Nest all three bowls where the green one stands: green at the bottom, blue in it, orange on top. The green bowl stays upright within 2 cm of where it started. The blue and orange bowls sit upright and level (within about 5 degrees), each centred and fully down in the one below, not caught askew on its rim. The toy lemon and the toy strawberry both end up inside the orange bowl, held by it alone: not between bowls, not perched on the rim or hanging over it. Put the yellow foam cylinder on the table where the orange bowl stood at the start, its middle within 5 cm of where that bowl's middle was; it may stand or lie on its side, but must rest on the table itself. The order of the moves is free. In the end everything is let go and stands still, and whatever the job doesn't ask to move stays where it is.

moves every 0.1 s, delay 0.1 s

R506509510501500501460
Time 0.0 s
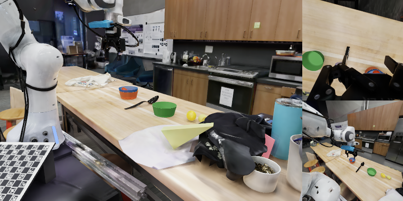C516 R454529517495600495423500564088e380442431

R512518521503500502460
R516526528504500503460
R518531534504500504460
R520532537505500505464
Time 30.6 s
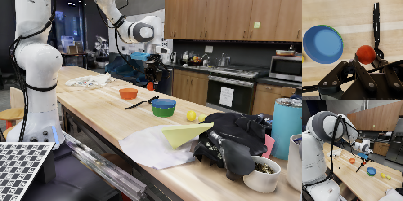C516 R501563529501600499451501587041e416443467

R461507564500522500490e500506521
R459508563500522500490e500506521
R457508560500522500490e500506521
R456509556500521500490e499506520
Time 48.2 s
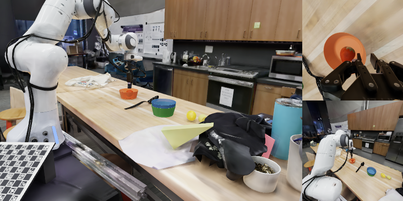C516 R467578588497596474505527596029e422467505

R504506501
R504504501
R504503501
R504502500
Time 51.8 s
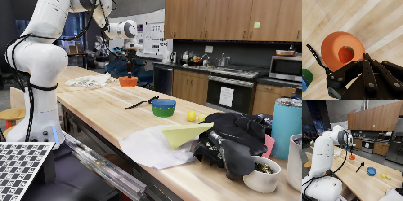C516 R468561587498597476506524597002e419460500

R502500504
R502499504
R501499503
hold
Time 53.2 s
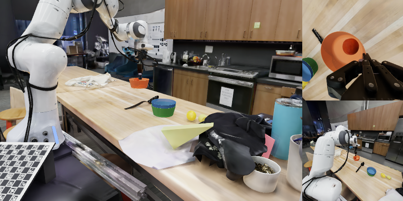C516 R495560567498596473506527596002e424459495

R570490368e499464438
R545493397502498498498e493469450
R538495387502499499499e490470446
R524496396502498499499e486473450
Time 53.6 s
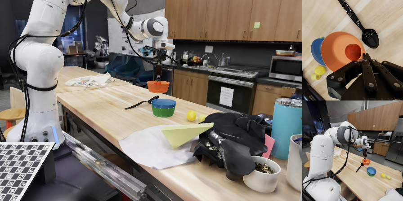C516 R515558534496596473507527596002e428452482

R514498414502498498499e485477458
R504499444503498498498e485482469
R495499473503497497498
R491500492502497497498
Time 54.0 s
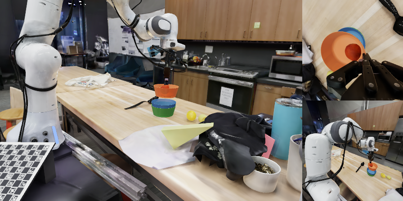C516 R521557512495596474507526596002e427449474

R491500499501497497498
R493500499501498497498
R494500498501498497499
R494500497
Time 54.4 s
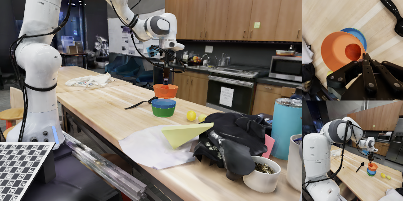C516 R520557513497597475505525597002e425447473

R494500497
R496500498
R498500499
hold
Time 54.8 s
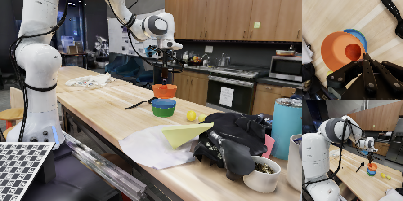C516 R518557512499597475504525597002e424446471

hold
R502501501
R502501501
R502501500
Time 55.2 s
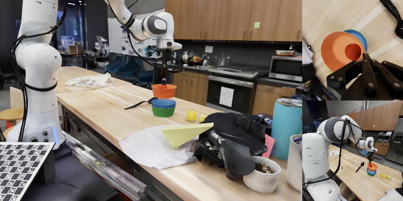C516 R518557512499597475505525597002e423446471

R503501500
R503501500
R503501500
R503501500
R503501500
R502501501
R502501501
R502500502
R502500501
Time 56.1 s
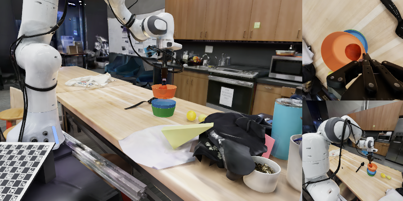C516 R518557512499597475506525597002e424446471

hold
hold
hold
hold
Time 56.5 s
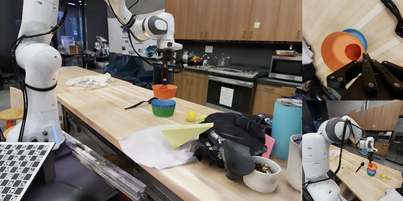C516 R519558512499597475506525597002e425447472

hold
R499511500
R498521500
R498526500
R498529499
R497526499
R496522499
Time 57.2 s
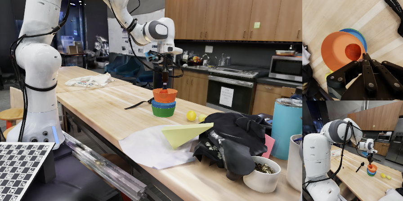C516 R519565512498597474505526596002e427448474

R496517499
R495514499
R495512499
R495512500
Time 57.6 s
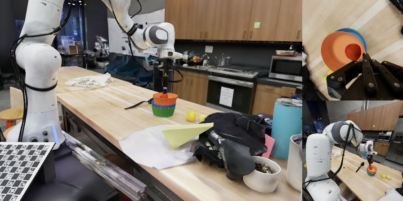C516 R519569512498596474504526596002e428450475

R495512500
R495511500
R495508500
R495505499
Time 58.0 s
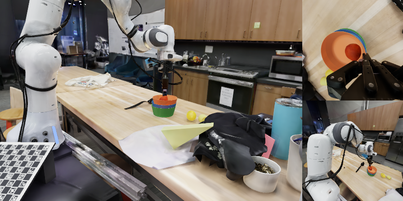C516 R519571512498596474504526596002e429450476

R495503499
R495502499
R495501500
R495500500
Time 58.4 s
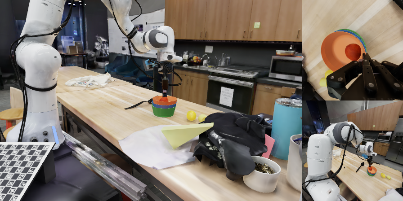C516 R519573512499597474505526596002e429450476

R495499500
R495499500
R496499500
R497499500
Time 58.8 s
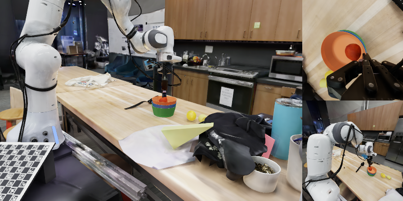C516 R518572512499597475506525597002e429450476

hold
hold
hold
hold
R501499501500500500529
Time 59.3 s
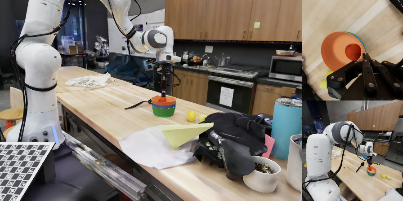C516 R518572512498597475506525597002e428450475

R501499501500500500529
R501499500500500500525
R501499500500500500516
R507481494501500500506
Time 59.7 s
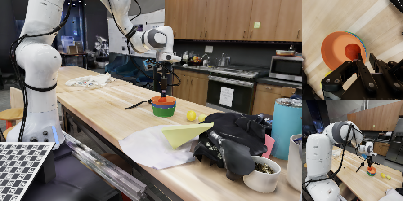C516 R518572512499597476506525597031e428449475

R513463487503500500500
R522462476505500500500
R528468466505499501500
R532480460505499502500
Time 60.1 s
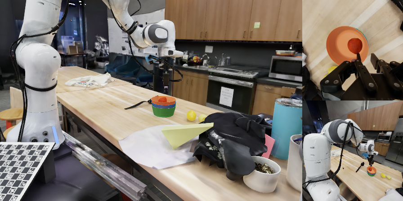C516 R523563508501598480507520598031e427448472

R525491468503499502500
R527498470504499502500
R529501471504498501500
R535502468505498501500
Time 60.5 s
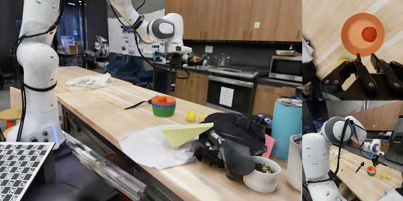C516 R529561498499599485508515599031e427447467

R532503473504498500500
R535508472504498500500
R537513472504498500500
R539516471504498500500
